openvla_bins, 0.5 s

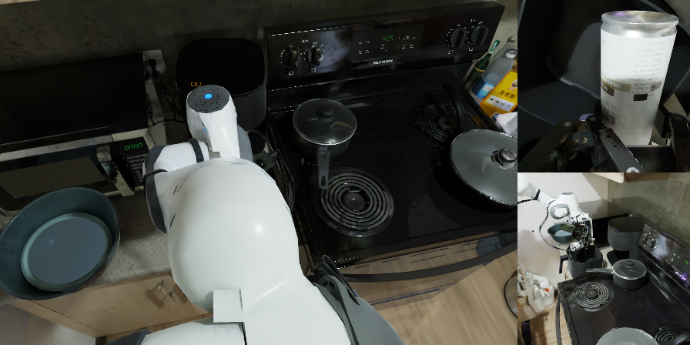R -89 25 845, -1 43 90, -76 58 -29, 53. Camera 887, 0 -58 -82

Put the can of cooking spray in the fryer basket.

153 125 129 121 109 108 38
